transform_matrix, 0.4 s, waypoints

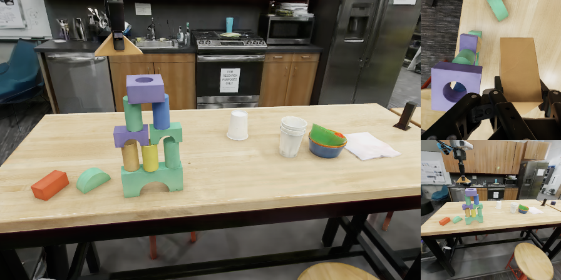R 562 -216 364, 0 1 -100, 90 44 0, 38. Camera -56 -476 487, 87 7 -50, 9 -100 3
matrix: -0.442 0.897 -0.002 0.562 0.897 0.442 0.006 -0.216 0.006 0.001 -1.000 0.364; gripper: 0.038

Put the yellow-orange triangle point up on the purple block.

matrix: -0.355 0.935 -0.001 0.525 0.935 0.355 -0.004 -0.265 -0.003 -0.002 -1.000 0.378; gripper: 0.000
